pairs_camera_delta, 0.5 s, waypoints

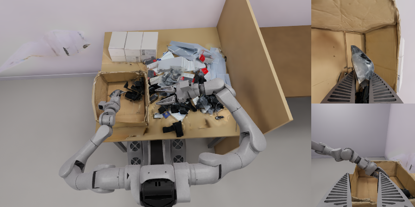R 12 -38 1081, -95 16 27, -4 -91 41, 72. L -270 -72 1374, 4 -50 86, 1 -86 -50, 33. Camera 1330, -2 -41 -91

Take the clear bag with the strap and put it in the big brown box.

R: position x=+0 y=+0 z=+0 rotation rx=+0.0 ry=+0.0 rz=-0.1 grip=-1 | L: position x=+0 y=+7 z=+17 rotation rx=+0.0 ry=+0.0 rz=+0.1 grip=-11
